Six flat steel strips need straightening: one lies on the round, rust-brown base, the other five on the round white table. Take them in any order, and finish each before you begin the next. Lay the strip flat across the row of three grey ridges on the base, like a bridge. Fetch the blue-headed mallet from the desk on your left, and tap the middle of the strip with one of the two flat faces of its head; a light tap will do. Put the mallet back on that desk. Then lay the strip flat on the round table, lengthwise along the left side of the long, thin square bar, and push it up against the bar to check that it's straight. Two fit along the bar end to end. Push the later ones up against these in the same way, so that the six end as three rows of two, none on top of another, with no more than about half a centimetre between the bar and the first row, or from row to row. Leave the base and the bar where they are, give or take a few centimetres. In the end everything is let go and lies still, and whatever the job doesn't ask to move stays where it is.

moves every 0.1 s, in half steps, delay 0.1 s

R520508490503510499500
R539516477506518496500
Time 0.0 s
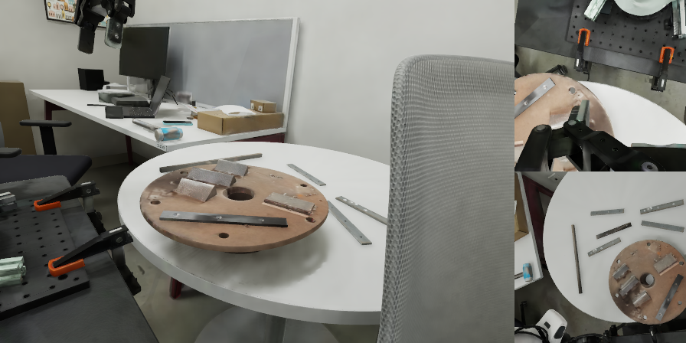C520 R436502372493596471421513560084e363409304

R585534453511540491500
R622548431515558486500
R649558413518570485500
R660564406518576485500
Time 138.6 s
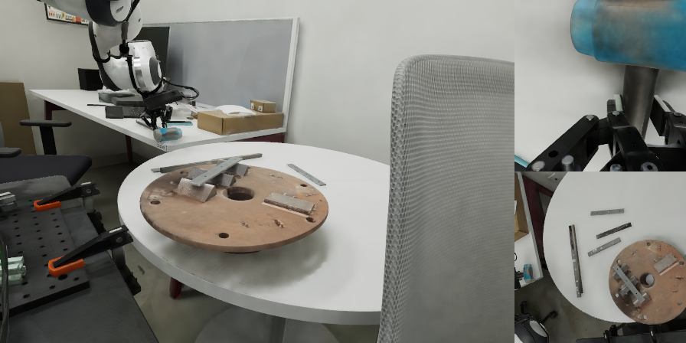C520 R406572541509595530427527438026e407470410

R500502500500500500474
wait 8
R501478496
R504454493
R513404481
R521354469499502504490
R537320441495504509490
R549298415489506515490
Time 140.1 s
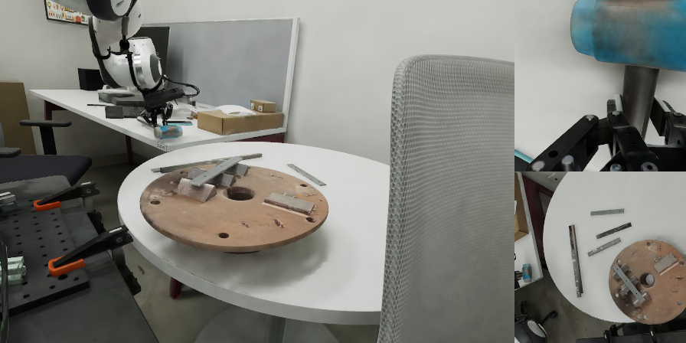C520 R407567541509595531426527439026e409465409

R563316369479508527490
R566344332472508533490
R570376302468506540490
R571398286465506543490
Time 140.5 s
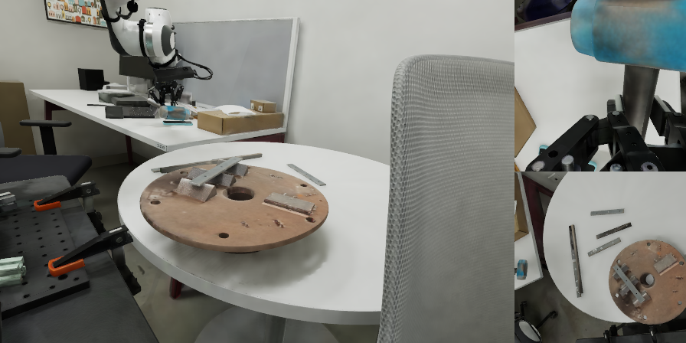C520 R418547530499597524417513445026e418447401

R568410278465506547490
R565414279467508550490
R559414284470508551490
R556414289474508553490
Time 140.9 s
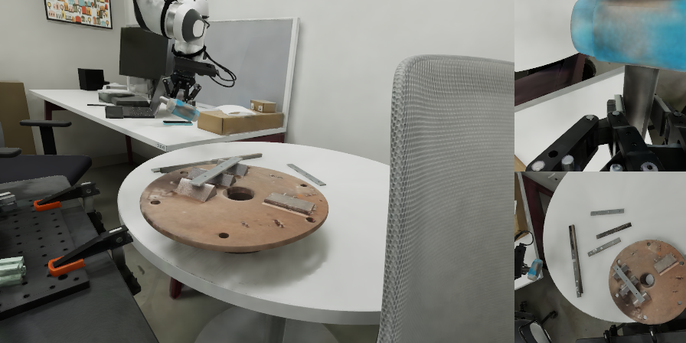C520 R434541503477597508413483454026e432433387

R552416292478508554490
R549418297480508554490
R547420301482508555490
R546422305483510558490
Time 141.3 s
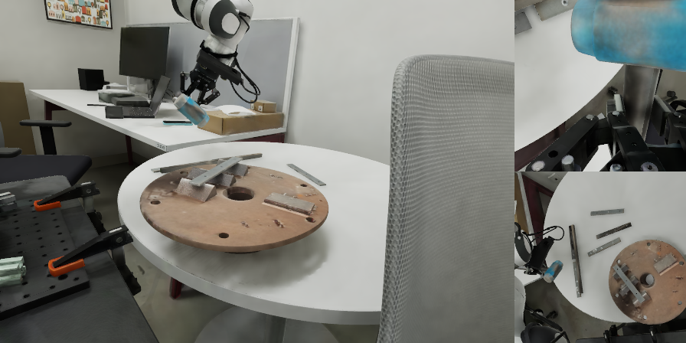C520 R448536474453588499417455468026e442426373

R546424311487510559490
R547426315491512560490
R549430320494512563490
R549432327496514564490
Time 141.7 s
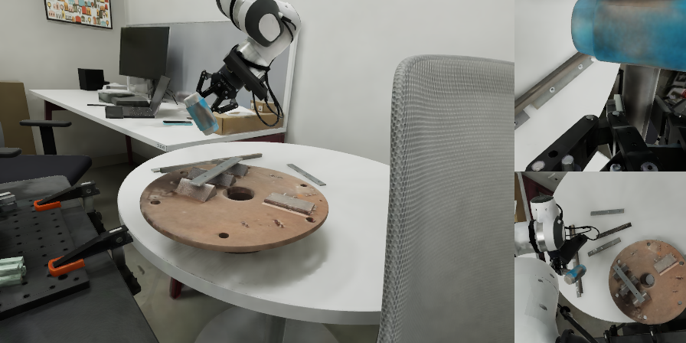C520 R461533445431572496429432483026e451426361

R551436334499514567490
R556438344501516568490
R554438364504514565490
R551436384506514559490
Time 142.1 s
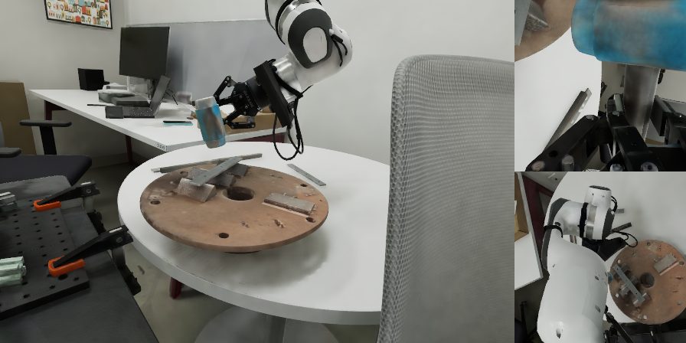C520 R473533416414551499449414496026e459431350

R537434422510510547490
R525432449513506538490
R508428482514502528490
R497426503515498520490
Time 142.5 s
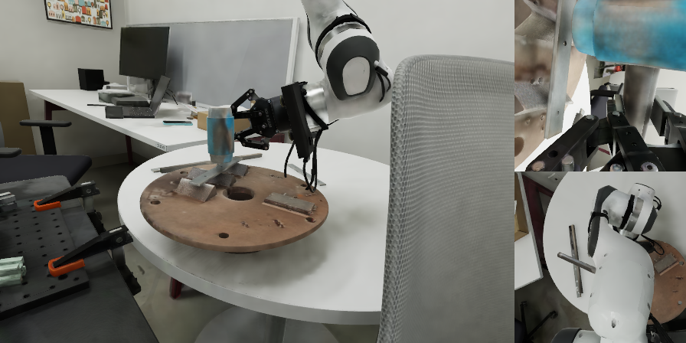C520 R481534401406534506466406503026e467440343

R490424511514496515490
R485424512515496513490
R485424512515496513490
R484426511513496513490
